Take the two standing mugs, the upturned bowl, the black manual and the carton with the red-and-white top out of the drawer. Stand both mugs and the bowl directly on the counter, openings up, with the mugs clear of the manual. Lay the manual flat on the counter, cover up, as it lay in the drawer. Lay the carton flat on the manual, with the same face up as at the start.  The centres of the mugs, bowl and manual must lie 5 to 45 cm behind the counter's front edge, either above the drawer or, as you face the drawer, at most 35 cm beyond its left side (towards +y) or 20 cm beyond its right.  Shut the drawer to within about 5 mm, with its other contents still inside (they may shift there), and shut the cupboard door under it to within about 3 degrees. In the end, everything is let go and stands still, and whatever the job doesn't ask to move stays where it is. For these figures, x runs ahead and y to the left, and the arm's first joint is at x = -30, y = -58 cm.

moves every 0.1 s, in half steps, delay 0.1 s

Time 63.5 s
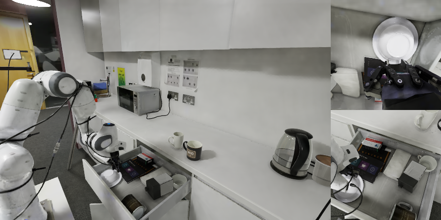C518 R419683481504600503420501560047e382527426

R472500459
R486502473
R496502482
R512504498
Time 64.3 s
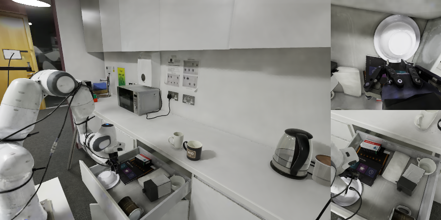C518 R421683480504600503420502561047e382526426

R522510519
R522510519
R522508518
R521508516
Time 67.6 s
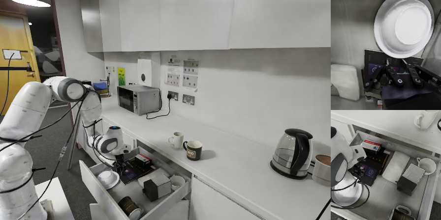C518 R427690484503600501421502561047e388533431

R505508507
R504508505
R501508504
R500508500
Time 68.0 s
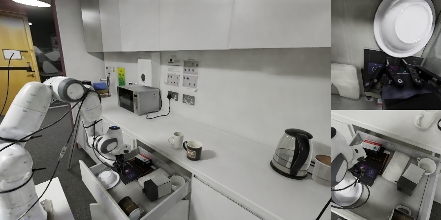C518 R428690485504600503421502561047e388534431

R500508500
R500508500
R500508500
R500508500
R500508500
R500508500
R500508500
R493504492
R487500488
R484498485
R480498480
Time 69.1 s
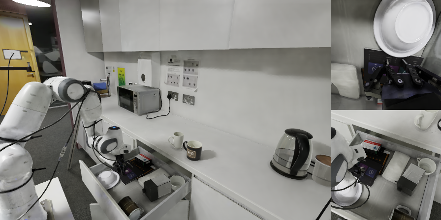C518 R428690485504600503421501561047e388534431

R476496477
R476496477
R472496472
R469496469
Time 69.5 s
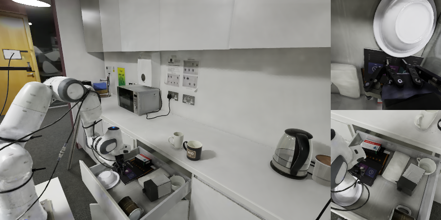C518 R428690485505600505421501561047e388533431

R466494468
R466494466
R466494468
R469494469
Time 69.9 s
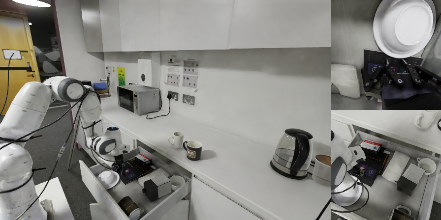C518 R427690485505600505421501561047e388533431

R472494472
R473494474
R473494474
R475494473
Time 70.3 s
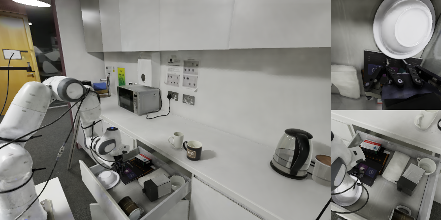C518 R426690484505600505421501561047e388533430

R476494475
R479494478
R485494482
R485496482
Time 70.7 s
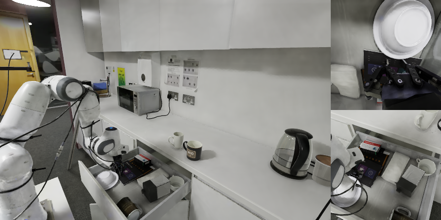C518 R425689483505600505421501561047e387532430

R487500482
R486500480
R488502479
R488502479
R488502479
R488502479
R488502479
R488502479
R487498477493500505500
R488494473491498505500
R486492473484496515500
R484488474476494522500
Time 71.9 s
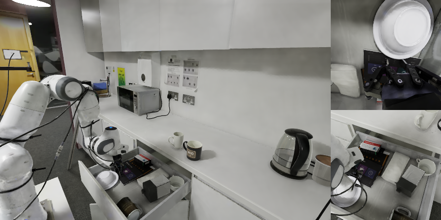C518 R425689484505600505421501561047e387531429

R481488473469492531500
R481490473467492536500
R481494473466492541500
R480498475467494542500
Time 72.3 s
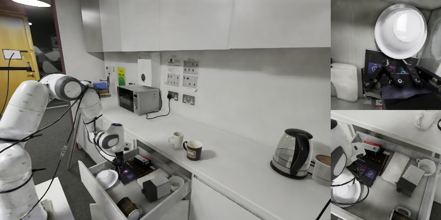C518 R425685483494600493419499559047e389531427

R477504479468496546500
R472510483469496548500
R470512483475500552500
R468512484480502555500
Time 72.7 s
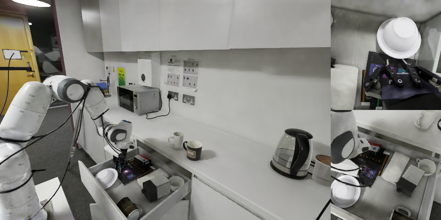C518 R425682481478595479419494559047e393533427

R468508482485506557500
R468506482488506558500
R465502481494510558500
R463502482500514556500
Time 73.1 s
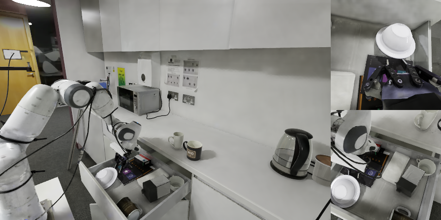C518 R424681480458588476425481563047e399538427

R463500482505518554500
R462498480509520552500
R462498480512520549500
R464498479514520548500
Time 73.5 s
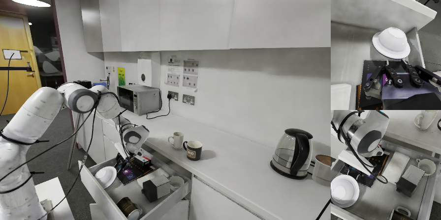C518 R422679479440579486438465570047e405541424

R467498480517520545500
R467500480518522542500
R471502481520522542500
R472504483521522539500
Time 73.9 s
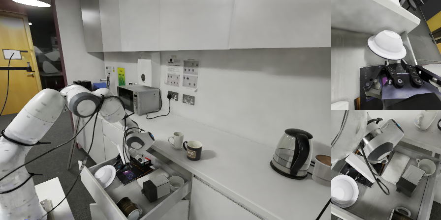C518 R419677478426568501455450574047e411544419

R487502494517524539508
R500502506510526537508
R505504513511522530514
R513504523516520520507
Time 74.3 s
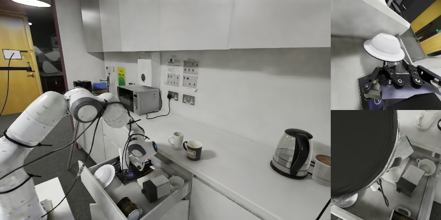C518 R417676477418555514473441576056e416546415

R516500524521510509508
R519494529527504503500
R520486531535496497500
R523484532540490493500
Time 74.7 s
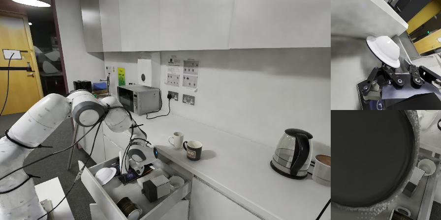C518 R416677477416551518475434571064e418549413

R515482529538480492500
R510482526531470492500
R507480519527462492500
R510478515524456491500
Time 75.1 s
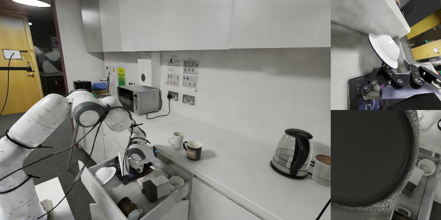C518 R414676478415551513465426557064e418549414

R516478513527456492495
R519478510529456493495
R522478507530456495495
R524478506530456495500
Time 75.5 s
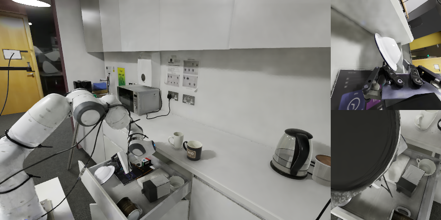C518 R411674477415553499451422538059e417548415

R526478505530456495500
R524478508530456495500
R522476509530454495500
R522476507530454495500
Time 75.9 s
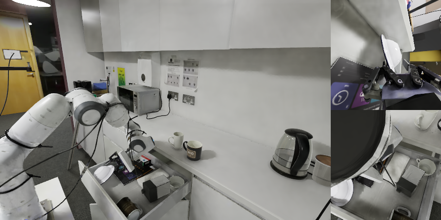C518 R410672475418555487443419516059e416548417

R522474507529454498493
R522472509528454500493
R522474509527452503491
R521474509525452503500
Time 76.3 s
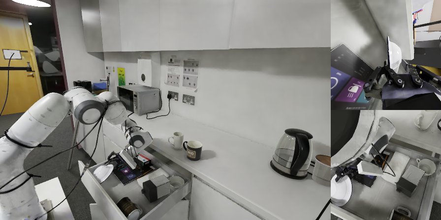C518 R409670472423557474442419492051e414547419

R521476511525452503495
R521478511525452503500
R521478511524452506495
R521476509524452506500
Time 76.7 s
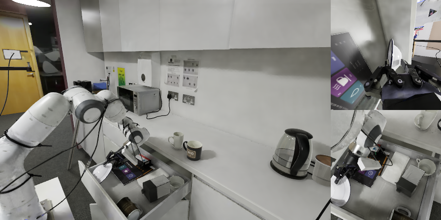C518 R408668471430559460448419471046e412547421

R523478515519468504500
R523482517514482503500
R524484519510492503500
R526486518507496502500
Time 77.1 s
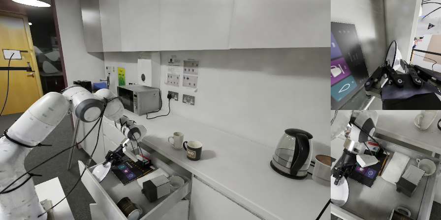C518 R408668470435560454454420460042e411547422

R526486518507498502500
R526486518507498502500
R523488517
R518492513
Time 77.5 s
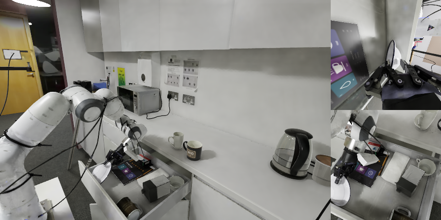C518 R410666471435561455455421458042e411547422

R509498507
R503504503
R498506501
R497508499
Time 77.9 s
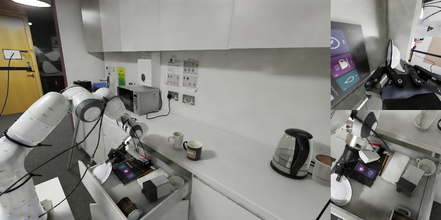C518 R411665472435562455455422457042e411547422

R496506501
R496506501
R497504503
hold
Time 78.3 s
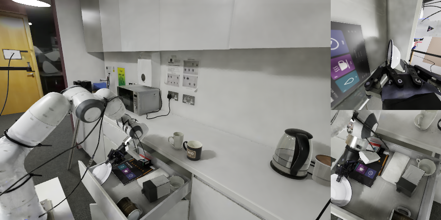C518 R411666472435561455456421457042e411547422

hold
hold
hold
R499498503499502498460
R498498501499502498460
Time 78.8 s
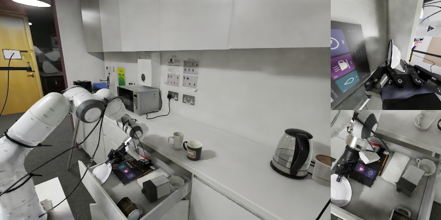C518 R411666472435561455456421457040e412547422

R500498500499502498460
R499498498500502500471
R499498498500502500481
R498500501500502500488
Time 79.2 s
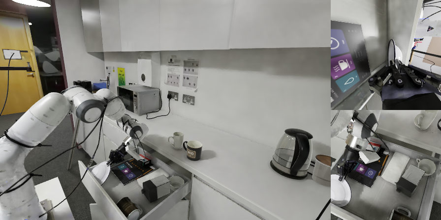C518 R411666472435561455456421457013e411547423

R498500501499500498488
R498500501499500498488
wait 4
R500468494507502485490
R501436485515504471490
R501410487522506457490
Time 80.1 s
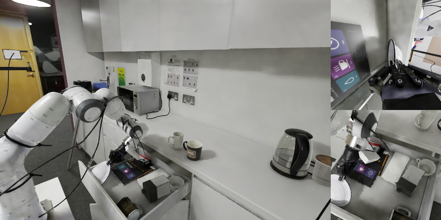C518 R411664473437564456453423457012e408543421

R499392485526506450490
R496390489527508447490
R495398491525508448492
R492406495525508448494
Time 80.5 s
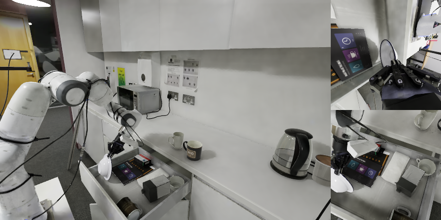C518 R413649476453582468435444450007e394526413

R493412498524506450494
R493414511524506450494
R495414521523506448494
R496416540523508448494
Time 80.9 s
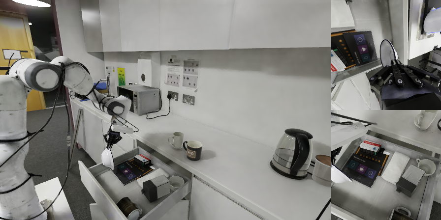C518 R413635480474595481422468446007e376514404

R493416554523508448494
R493418571523506448494
R495420583523506448494
R502426591523504447494
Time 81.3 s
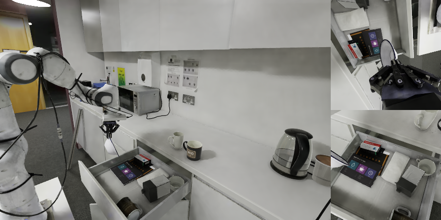C518 R410622493497600495415494448007e362510399

R508432595521504447494
R515448595520504450494
R517460596517504455494
R519472589516504464494
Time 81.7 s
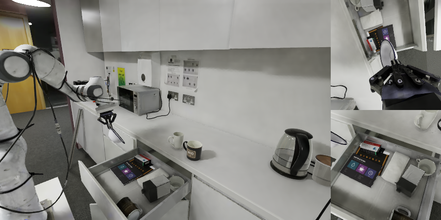C518 R410613506522597505415522451007e357509398

R523486596515504466494
R527496605516502468494
R526504610517502470494
R525510617517500472494
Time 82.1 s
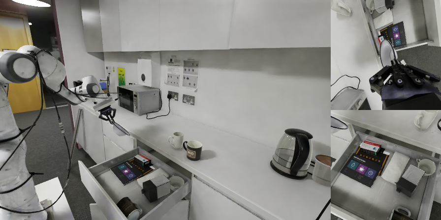C518 R412610517540591511420540456007e361510402

R526512620519500471494
R527514622519500471494
R527514622518502470494
R531514621517502470494
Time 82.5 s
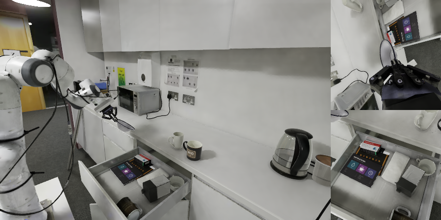C518 R415611532553583519427556461007e369514410

R532512618516504468494
R534512620516504468494
R536512619515506466494
R537514616515506466494
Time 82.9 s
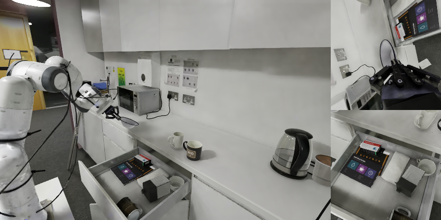C518 R417613546565572524435569468007e374521421

R544524612515506466494
R551534607517504466494
R555540601517504466494
R555550588514504469494
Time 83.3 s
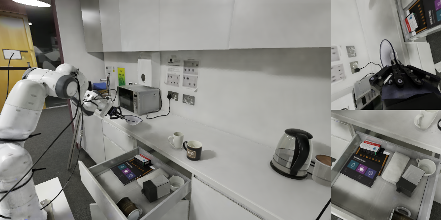C518 R422617559576559528447581475007e376530432

R548550576512504474494
R541546564510504477494
R535536553508502482494
R526522541507502485494
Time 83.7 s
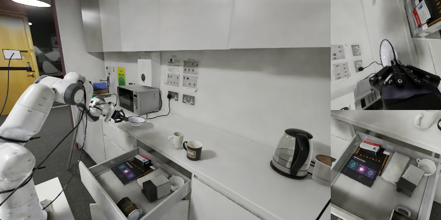C518 R427625567582550529454587480007e377538441

R519518529505500490494
R517518521503500490494
R515518516502500493494
R514520514502500493494
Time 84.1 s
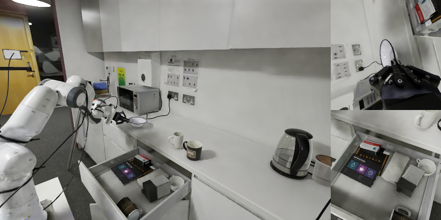C518 R428627569583548529456588481007e377542444

R512520515502500493494
R511522513502500493494
R511522513502500493494
R511516513502500493494
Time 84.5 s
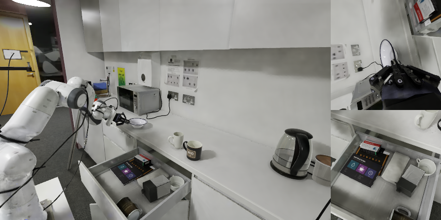C518 R428630569583548529456588482007e378543445

R513510512502500493494
R513508512500500494494
R512508510500500494494
R511508511
R511508511
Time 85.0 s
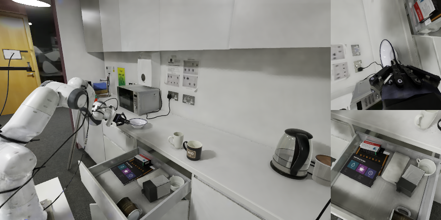C518 R428630569584547529457588482007e378544445

R508508510
R505506509
R502504506
hold
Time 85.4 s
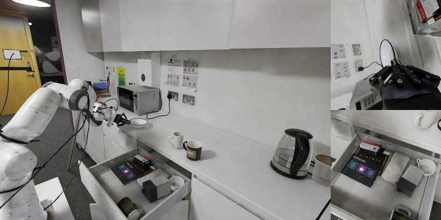C518 R430631571585545529459589482007e378546446

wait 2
R497502497
R497502497
R497502497
R497502497
R499502496
R499502496
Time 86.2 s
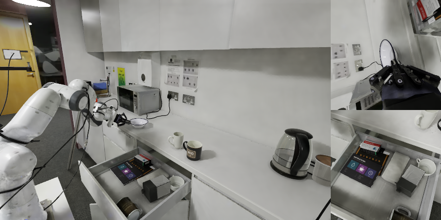C518 R429631571585545529459589482007e378546447

R500502496
R500502496
R500502496501500502528
R500502496501500502528
R500502496501498502527
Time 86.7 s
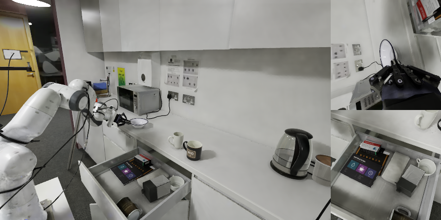C518 R429631571585545529459589482017e378546447

R501500497500498500517
R501500497500498500508
hold
hold
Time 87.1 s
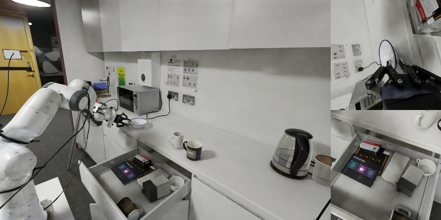C518 R430632570585545529459589482035e378546447

R498496501
R498496501
R498496501
hold
hold
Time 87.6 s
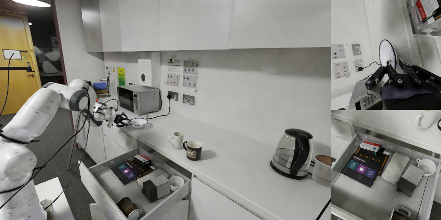C518 R429632571584545529459589482035e378546446

R477484490
R452470480
R448470477
R453464454
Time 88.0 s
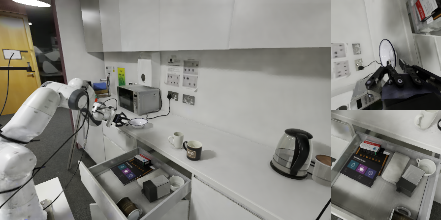C518 R425629570584545531459589482035e377543444

R464464428500506500500
R472466410498510501500
R480464396498510501500
R487464387498510501500
